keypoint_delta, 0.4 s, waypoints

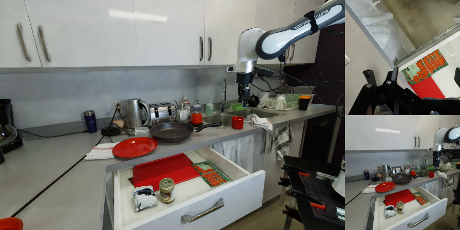R 359 137 716, 3 99 11, -23 12 -97, 81. Camera 375, -1 23 97, 100 6 0

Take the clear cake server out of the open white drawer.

R454588464472507481514494492
